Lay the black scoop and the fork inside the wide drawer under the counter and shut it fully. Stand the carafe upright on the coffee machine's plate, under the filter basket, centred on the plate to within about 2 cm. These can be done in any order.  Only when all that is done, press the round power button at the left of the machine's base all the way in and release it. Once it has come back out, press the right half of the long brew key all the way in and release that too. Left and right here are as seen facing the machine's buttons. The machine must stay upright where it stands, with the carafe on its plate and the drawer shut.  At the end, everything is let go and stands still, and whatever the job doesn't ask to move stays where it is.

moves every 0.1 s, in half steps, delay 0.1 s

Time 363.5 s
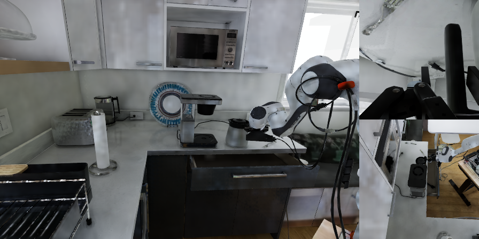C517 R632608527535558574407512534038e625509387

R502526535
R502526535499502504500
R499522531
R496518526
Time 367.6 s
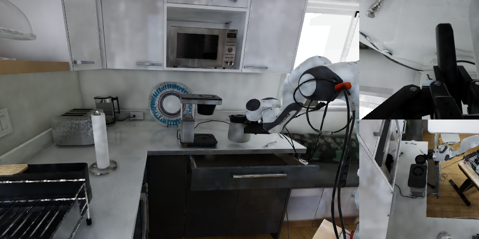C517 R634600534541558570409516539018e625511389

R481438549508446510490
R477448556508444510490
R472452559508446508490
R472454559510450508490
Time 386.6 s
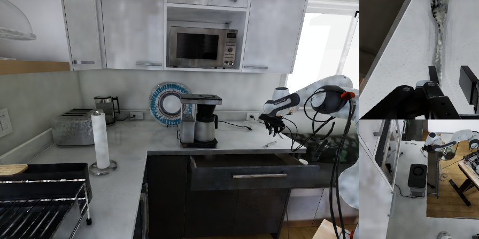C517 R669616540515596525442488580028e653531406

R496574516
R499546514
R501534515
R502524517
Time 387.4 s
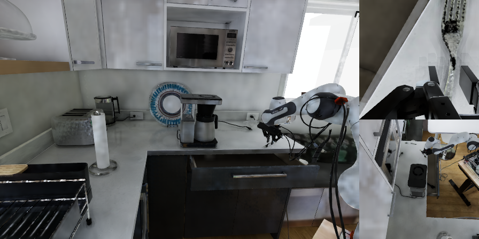C517 R668632540515596523440490580028e653538409

R502518517506498499500
R503516515506498499500
R503516515506498499500
R503514515507498497500
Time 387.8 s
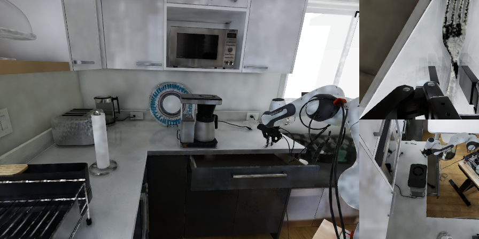C517 R668634540514596523440490580028e653539410

R503510515507498497500
R503506515505498497500
R501504513
R501504513
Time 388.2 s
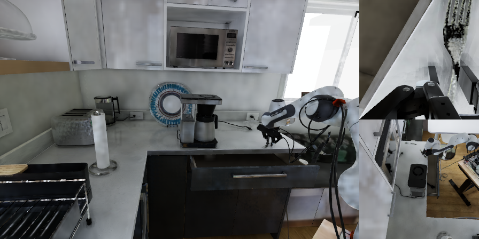C517 R668635541515596524440490579028e653540410

R502504511
R502504511
R502504509
R503504507
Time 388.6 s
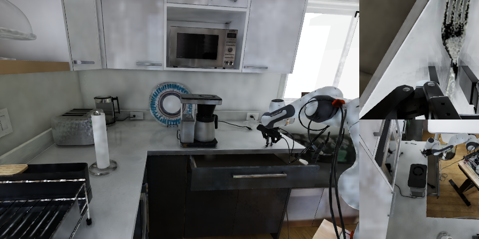C517 R668635541515596524440490579028e653541411

R501504504
R500506502
R500506500
R500506500
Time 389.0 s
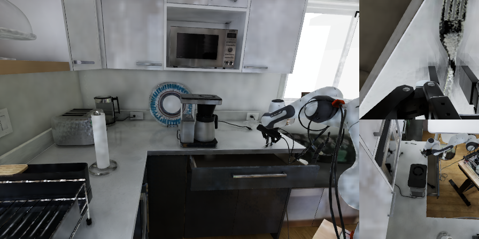C517 R669635542515595526440489579028e653541411

R500506500
R500506500
R500506500
R500506500
R498506498
R498506498
R498502498
R498498498
R498498498500500502472
R498498498500500502472
R498498498500500502475
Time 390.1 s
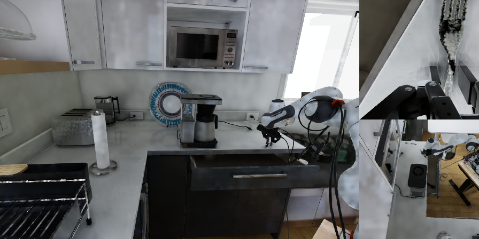C517 R669635542516595526440489579020e653541411

R498498500500500502484
R496498499500500502492
R497498497500500502493
R497498497500500502493
R497498497
R497498497
R497498497
R497498497
R494466492
R492434490
R489402485
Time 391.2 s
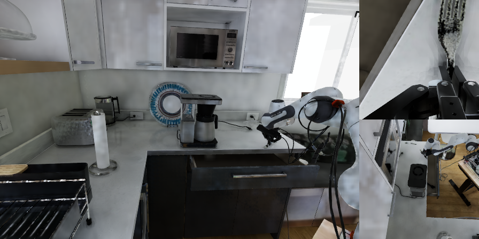C517 R669635543515595526440488579007e653541411

R491376477
R494396472
R496426470
R499460469494496501493
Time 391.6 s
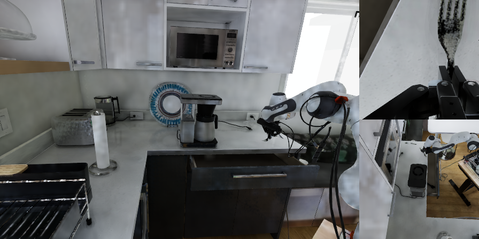C517 R667623544515595528441486579007e652536409

R498482471494496501493
R500488473494496501493
R501484478494496499493
R502480480
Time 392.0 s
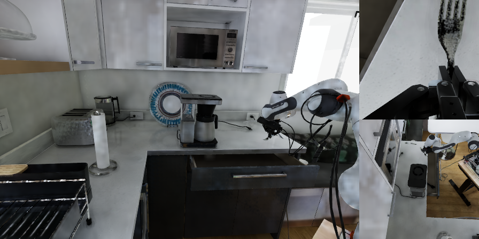C517 R667622542515595527440487579007e652534408

R501482486
R500488490
R499496496
hold
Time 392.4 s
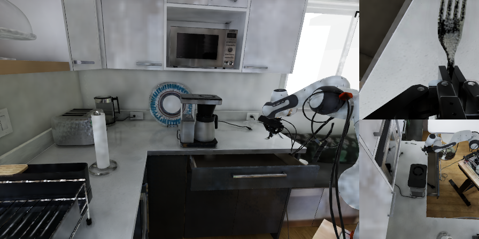C517 R667619540515595526439489579007e652531406

R500506502
R499506504
R501502506
R501502506
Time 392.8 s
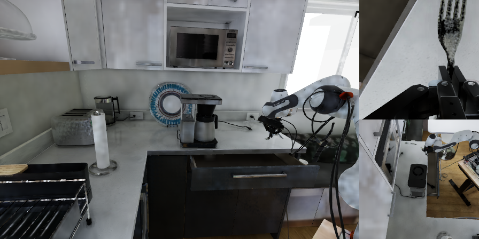C517 R667619539515596525439489579007e652531406

R501500506
R501500506
R501500506
R501500506
R494502482503502503493
R487504458505504505493
R480504432505506507493
R477500411505508507493
R474496396505510507493
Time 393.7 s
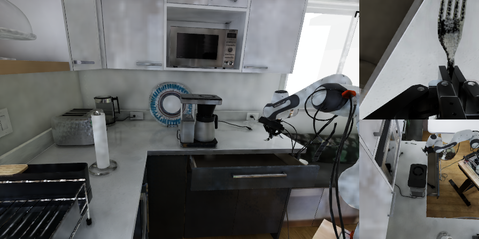C517 R666621537513596527440486579007e652527404

R472492387505510507493
R472494381505510507493
R470496376505510507493
R471498373505512507493
